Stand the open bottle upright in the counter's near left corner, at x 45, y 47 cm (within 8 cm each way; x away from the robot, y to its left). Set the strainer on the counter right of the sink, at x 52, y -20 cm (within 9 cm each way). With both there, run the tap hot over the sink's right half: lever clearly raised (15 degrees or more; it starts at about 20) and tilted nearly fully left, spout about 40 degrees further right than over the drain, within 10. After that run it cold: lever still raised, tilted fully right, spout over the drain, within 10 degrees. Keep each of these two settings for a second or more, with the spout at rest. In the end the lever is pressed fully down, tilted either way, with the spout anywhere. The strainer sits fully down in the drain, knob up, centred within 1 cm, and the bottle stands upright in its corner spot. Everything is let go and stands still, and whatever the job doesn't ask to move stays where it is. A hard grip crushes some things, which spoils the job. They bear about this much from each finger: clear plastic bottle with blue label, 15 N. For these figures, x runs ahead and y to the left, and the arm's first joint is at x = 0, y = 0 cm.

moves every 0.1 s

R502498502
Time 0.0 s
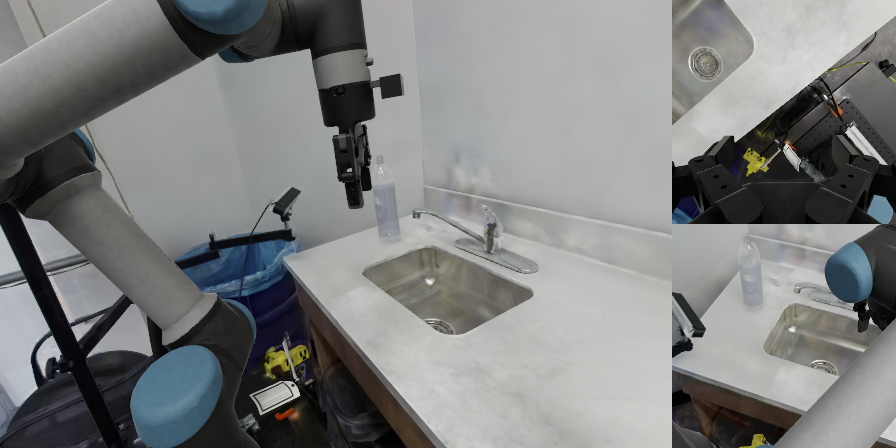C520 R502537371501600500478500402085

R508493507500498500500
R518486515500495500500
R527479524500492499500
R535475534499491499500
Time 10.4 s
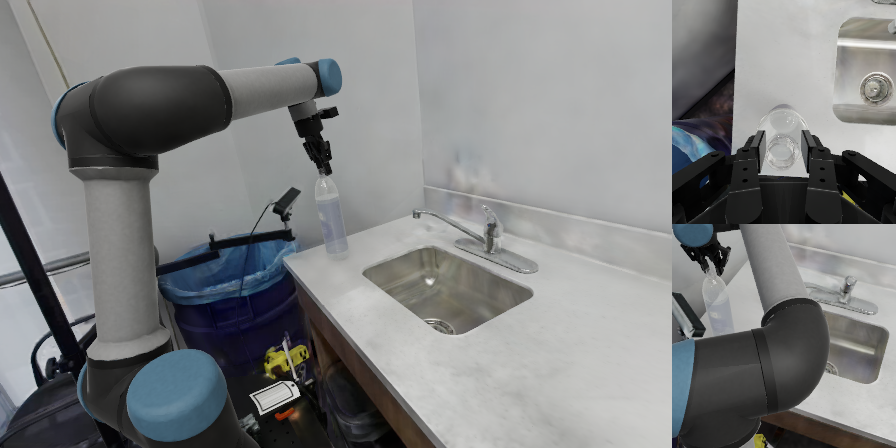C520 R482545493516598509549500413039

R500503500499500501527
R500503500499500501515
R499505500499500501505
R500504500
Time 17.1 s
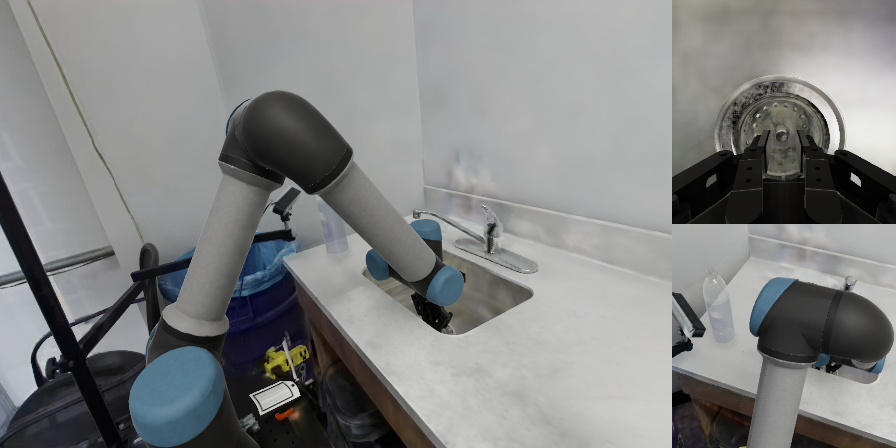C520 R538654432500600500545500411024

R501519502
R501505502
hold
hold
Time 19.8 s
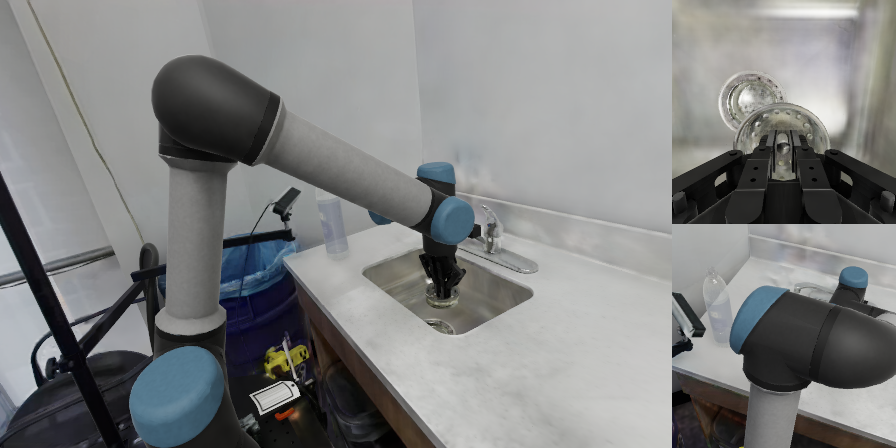C520 R544615418499600500545500411012

R522452454
R514468470
R507484487
R502497500
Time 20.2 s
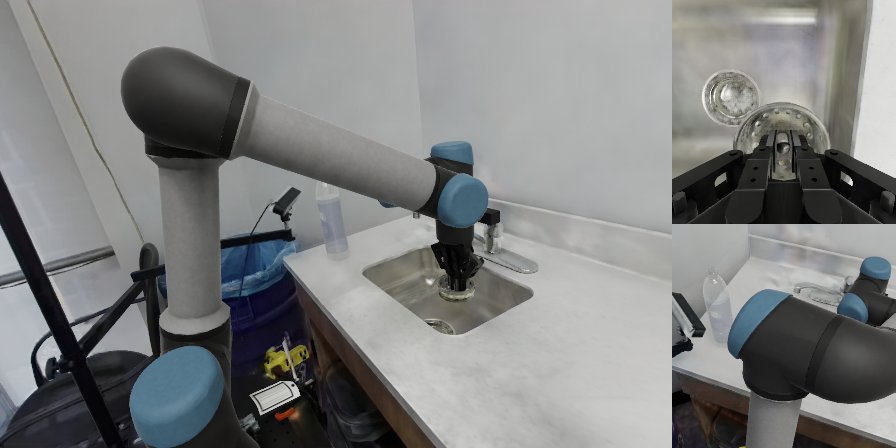C520 R548605408499600500545501411012

R502497500
R501497500
R501498500
hold
R507499488
R522500457
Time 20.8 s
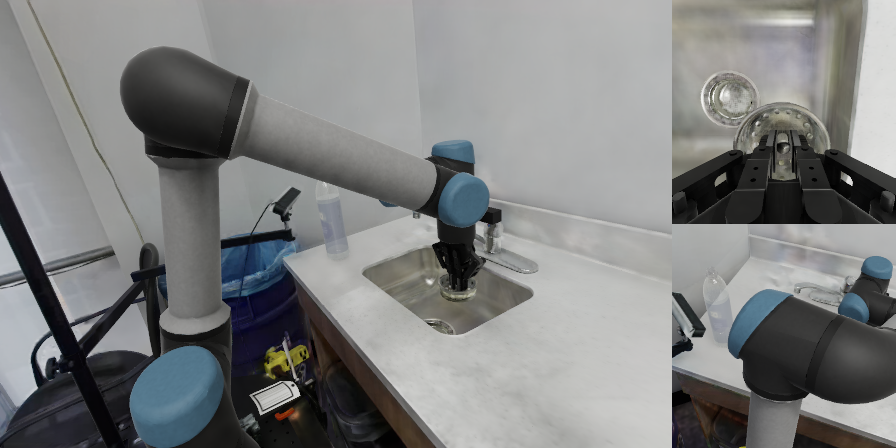C520 R550605406500600500545500411012

R537501419
R541503393
R533503395
R520502422
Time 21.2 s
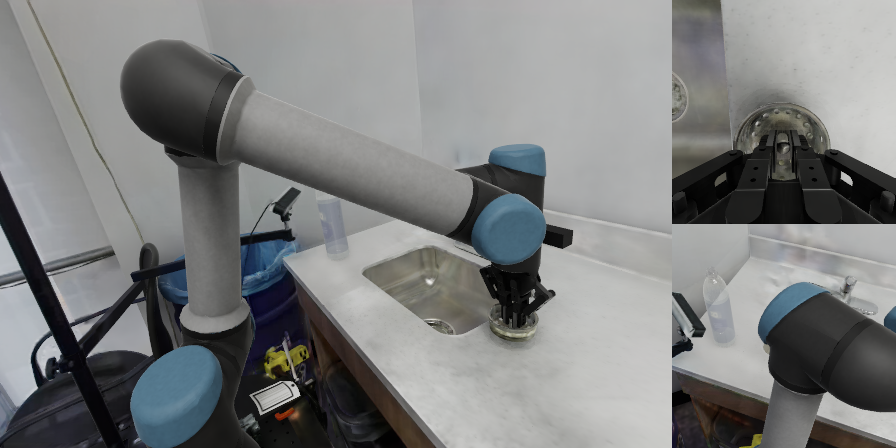C520 R563606372500600500545501411012

R508500462
R501500490
hold
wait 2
R500505500
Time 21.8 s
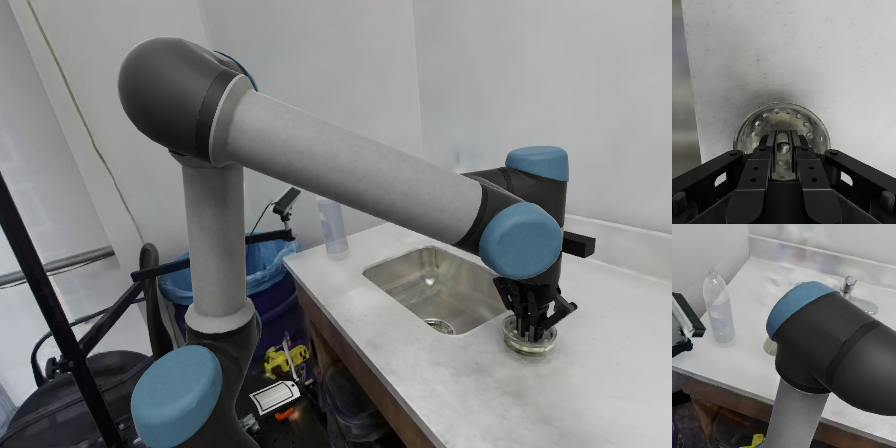C520 R565606366500600500545500411012

R500511500
R500513500
R499512500
R499508500
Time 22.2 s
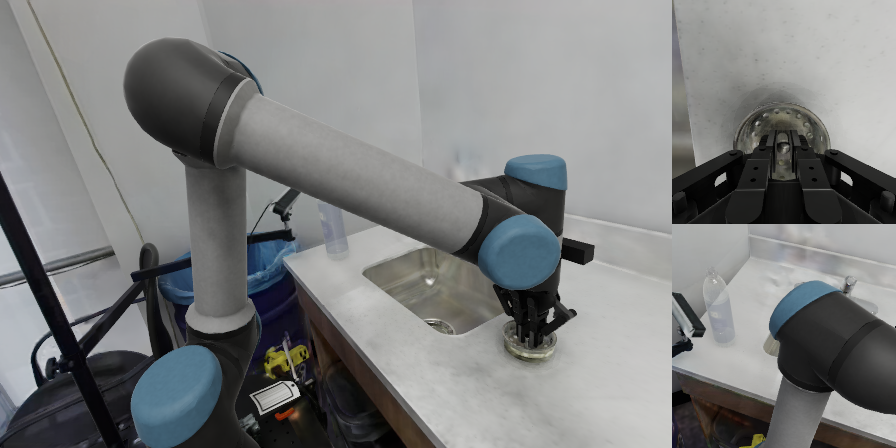C520 R565609366500600500545500411012

R499506500
R500504500500500500514
R500504500500500500512
R500503500500500500512
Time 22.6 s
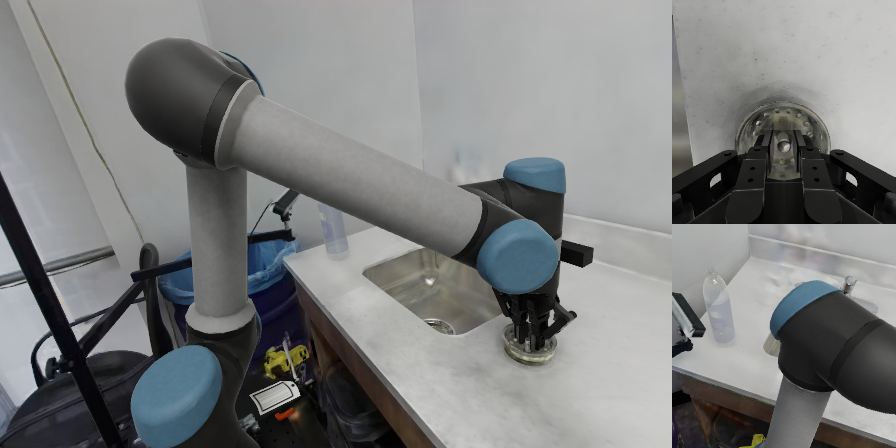C520 R564610366501600500545500411022

R500502500500500501506
hold
hold
hold
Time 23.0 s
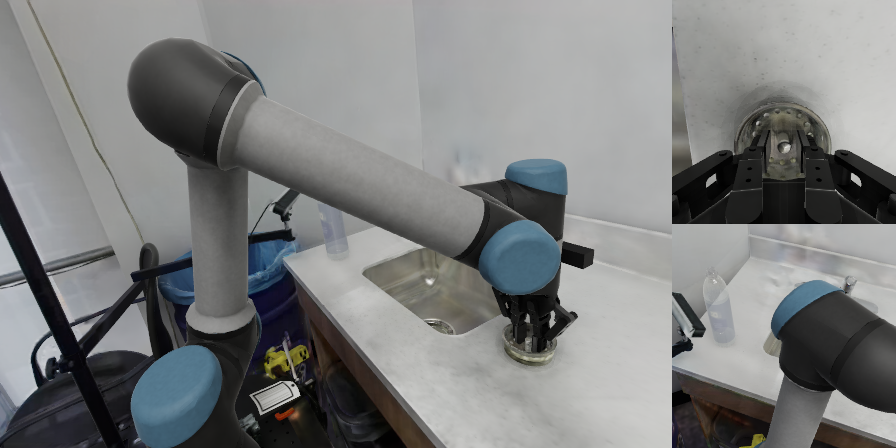C520 R564611366500600500545500411024

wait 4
R500484500
R500467500
R503449510500500499531
R506444520500500499531
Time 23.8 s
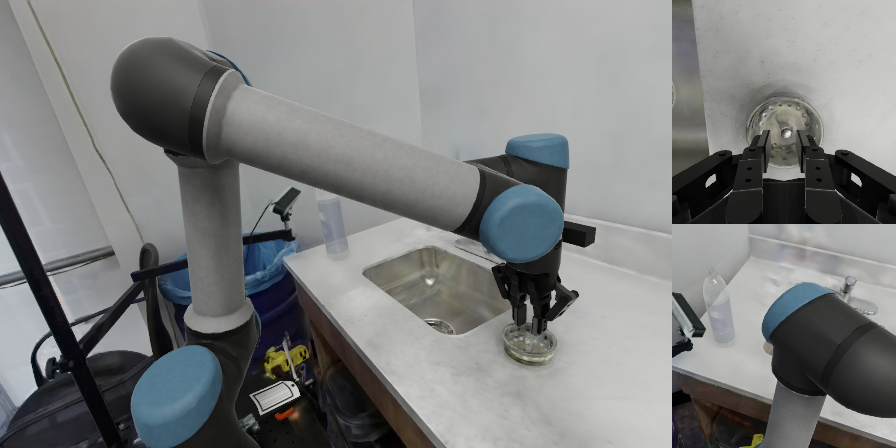C520 R565599367500600500545501411030

R511445535500503499531
R512449542500506500519
R513453549500505500508
R512455549
